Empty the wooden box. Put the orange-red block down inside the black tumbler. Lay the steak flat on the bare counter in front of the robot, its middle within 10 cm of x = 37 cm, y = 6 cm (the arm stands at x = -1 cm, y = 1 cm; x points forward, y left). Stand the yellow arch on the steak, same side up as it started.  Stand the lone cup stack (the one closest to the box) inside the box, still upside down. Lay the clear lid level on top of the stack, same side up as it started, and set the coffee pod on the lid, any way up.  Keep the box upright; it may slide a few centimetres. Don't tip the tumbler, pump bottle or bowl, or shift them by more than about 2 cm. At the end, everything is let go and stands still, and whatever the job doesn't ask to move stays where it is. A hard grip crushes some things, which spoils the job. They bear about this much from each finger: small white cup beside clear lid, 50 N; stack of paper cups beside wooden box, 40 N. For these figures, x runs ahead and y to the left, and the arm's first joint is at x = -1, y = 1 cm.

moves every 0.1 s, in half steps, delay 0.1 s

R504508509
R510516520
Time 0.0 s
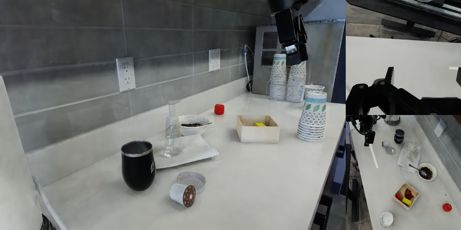C518 R568517371523596481439499421088e631428297

R522540550504512500494
R535562578511524499494
R553590614515536499490
R562608634517544498494
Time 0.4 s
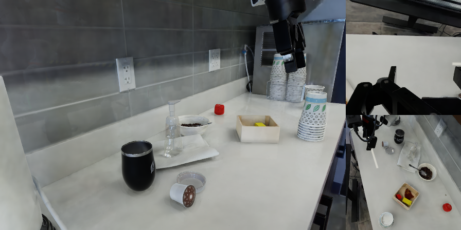C518 R570522378520596483435500424081e629427299

R559612651516546497489
R551612662516548497493
R537606673516548497489
R527598682515548495494
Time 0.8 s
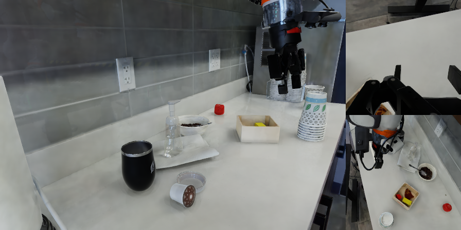C518 R578538398515598488419506441069e621425310

R519592693515550495489
R516590699517550494494
R515590702517548494488
R515592702515546495493
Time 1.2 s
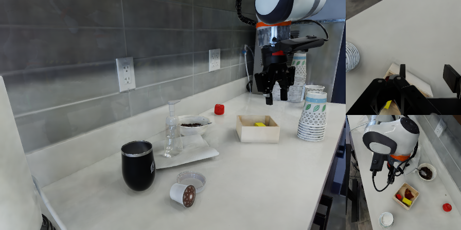C518 R581551424513599494407509463057e610426331

R514586686513544496489
R512580674513542496495
R508564641510536497494
R503550614508530498500
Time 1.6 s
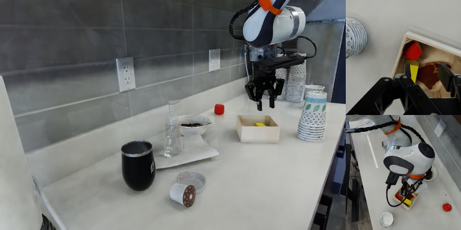C518 R583563448514599499402513484045e602433352

R500532582504520500500
R500520560503512501500
R498508538503508501500
R501502526
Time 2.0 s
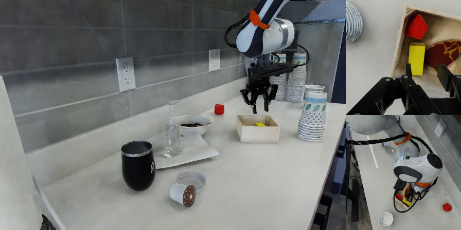C518 R583569459514599500401514493043e598440361

R502500517
R502498513
R503498512
R503498510
R503500510
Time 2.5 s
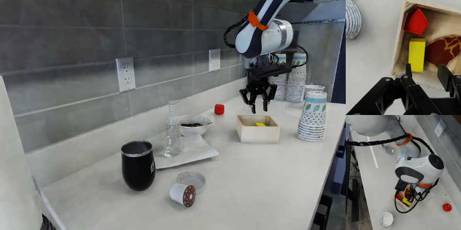C518 R583569460514599501401514494043e598441362

R501502506
hold
hold
hold
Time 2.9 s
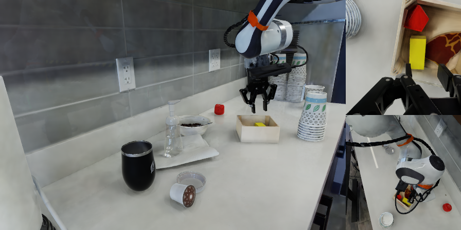C518 R583569461514599501401514495043e598441363

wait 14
R504506503
R506512508
R509532514
R509552518
R509570518
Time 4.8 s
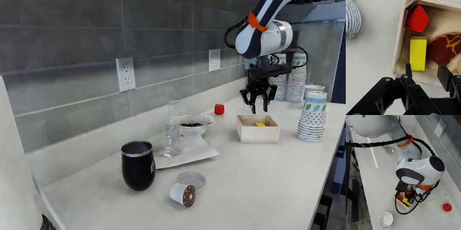C518 R584571461514599500401514496043e597442364

R508582521
R505576520
R503566521
R501550520
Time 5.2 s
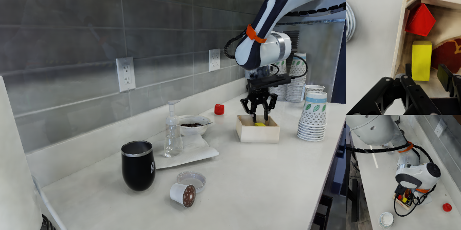C518 R585579461515599499401515496043e596445368

R501538520
R500530518
R499526516
R500514509
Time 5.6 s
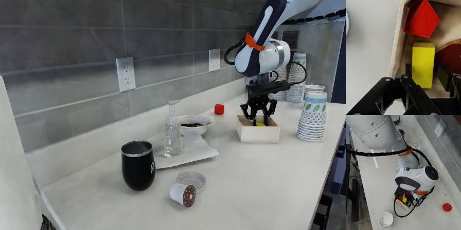C518 R585585462515599499401515496043e595448370

R503504501
hold
hold
R501500502504496503460
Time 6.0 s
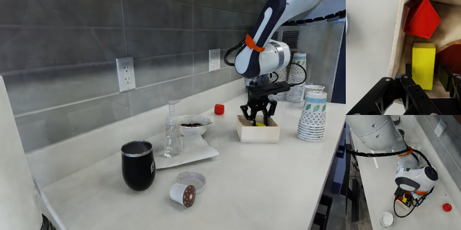C518 R585586462515599499401515496043e595449371

R501500502504496503460
R502502499504496503460
R503502496501496502469
R500488496501498502470
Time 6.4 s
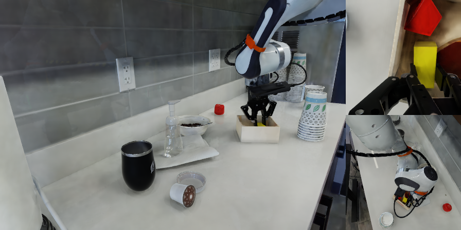C518 R586586463515599500401515496031e595449371

R499474494498498501470
R496436495
R491400495
R477380462497478499490
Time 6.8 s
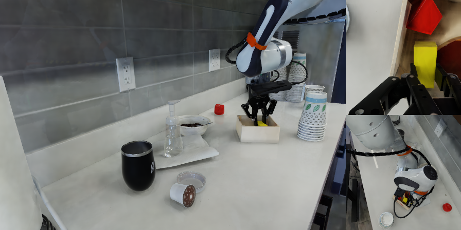C518 R586583463514599501401514495030e596447369

R464372429497454499490
R446388377496430497490
R436404338497416495490
R432442311497410495490
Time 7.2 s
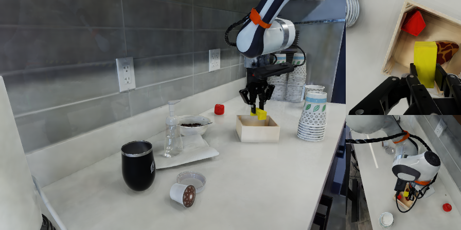C518 R579567456511599504405512473030e599438358

R433472301500410496490
R434522316503408496490
R437562335504408498490
R444594383504416498490
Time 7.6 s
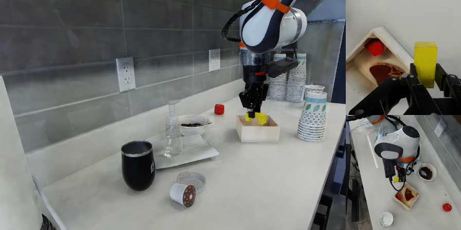C518 R566564429509599508427512433030e603429342

R451614426502424499490
R469600468501442497490
R480586496501458497490
R487564511501476497490
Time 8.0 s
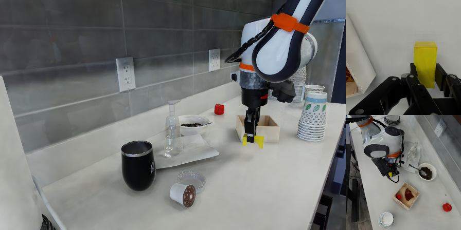C518 R560578415505599512455513411030e600430342

R491546518501486497490
R494532520503494496490
R496524524
R499512521
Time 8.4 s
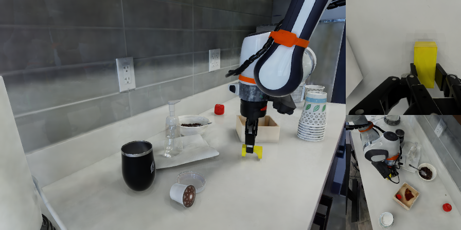C518 R559585413504599511462512408030e597432347

R501504515
R498500514
R497500512
R497500512
R497500512
R497500512
R497500512
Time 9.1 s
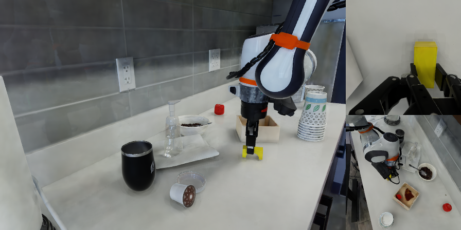C518 R560586413504599512463513408030e597433348

R495500513502502499518
R494500512502502499518
R495502509500500500518
R498504505499500498511
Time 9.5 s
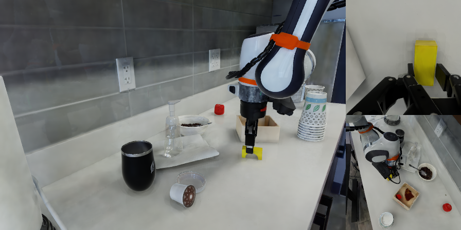C518 R560586415505599513463514408042e597433348

R501506502
R502506499
R502504499
hold
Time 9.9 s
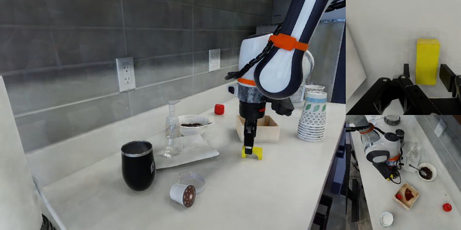C518 R559586415505599513463514408048e596433349

hold
hold
R502496499
R502496499
hold
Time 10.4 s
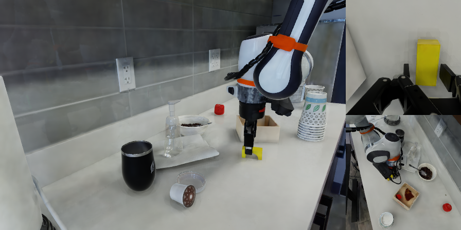C518 R559587415505599513463514408048e596433349

hold
hold
hold
hold
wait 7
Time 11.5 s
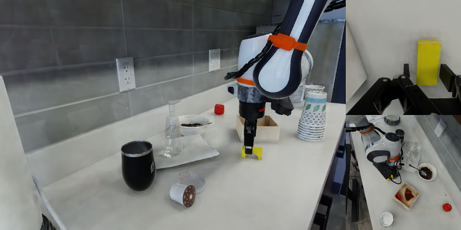C518 R559586416506599513463514408048e596433349

hold
R500502496
R500502496
R500490496
R501478497
R507444505498498501500
R513416514497496504500
R537400553494486505500
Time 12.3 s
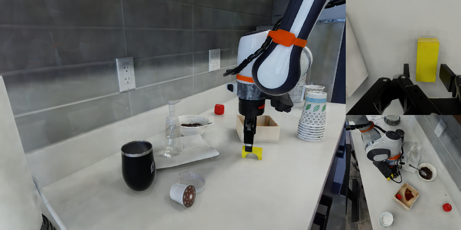C518 R559583416506599512463514408048e598432346

R561396590489480505500
R581426627487474506500
R590458650486472507500
R578500644486474507505
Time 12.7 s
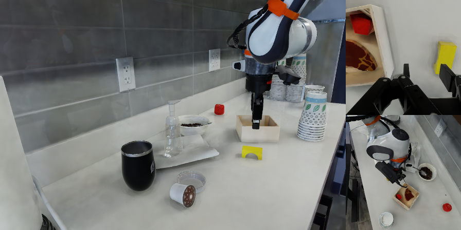C518 R568568427504600508472509404048e604429341

R566530637487476504505
R541550613488482503500
R525560594488484503500
R511556568491490504500
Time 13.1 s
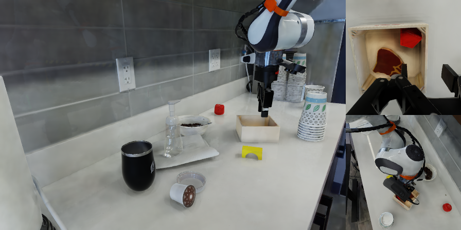C518 R579567443502600503483503402054e605432349

R505548551495494503500
R501534535
R499524525
R499518521
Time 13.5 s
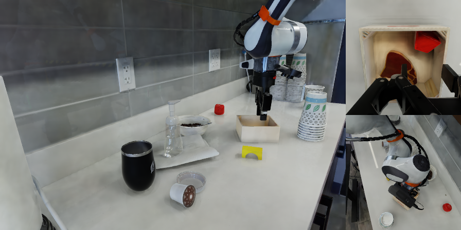C518 R580571448501600501486501401054e604436357

R500514518
R500516518
R501516515
R503514512
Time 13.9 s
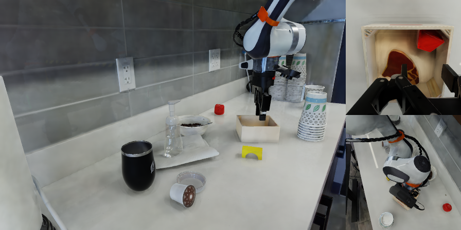C518 R580572450501600501487501401054e603436358

R503508507
R502502504
hold
R499496498
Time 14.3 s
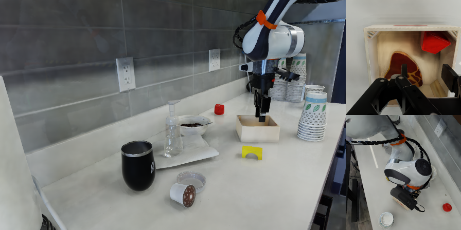C518 R580574451500600500487500401054e603438360

R501496497
R501496497
R501496497
R501496497
R501496497
R501496497
R501496497
R500496496
R500496496
R500498496
R500500496
R500500496
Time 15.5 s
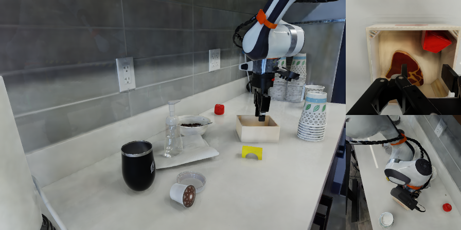C518 R580573451500600500487500401054e603438360

R500502496
R500500496
hold
hold
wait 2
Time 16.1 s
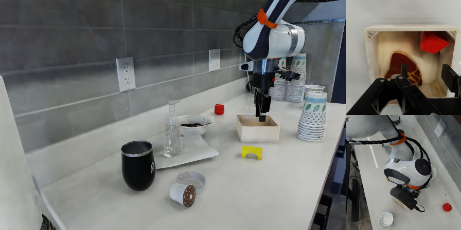C518 R580573451500600500487500401054e603438359

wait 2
R496514506500498500500
R495526509500496500500
R494548512
R496568515
R494576516
R495578518
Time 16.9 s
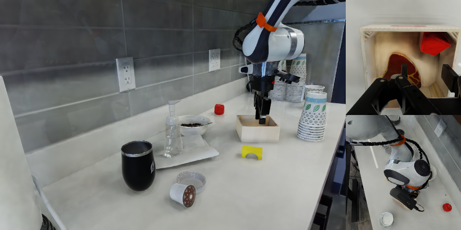C518 R580577450501600499488499401054e603439361

R493564519
R494548520
R500530518
R507518514
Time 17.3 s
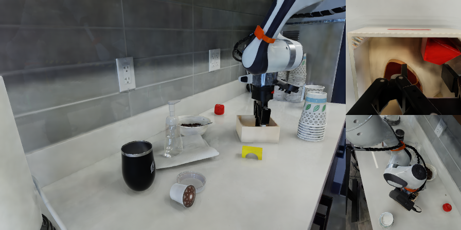C518 R581585450501600499488499401054e602442365

R518510514
R528508511
R524508522
R520508533
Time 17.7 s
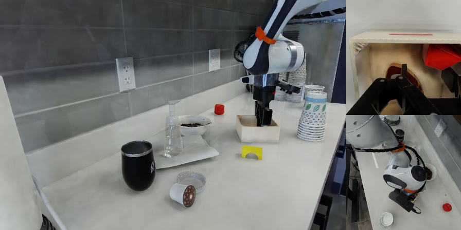C518 R583585450501600499488499401054e602442365

R512508534
R505508538
R502510532
R502514528
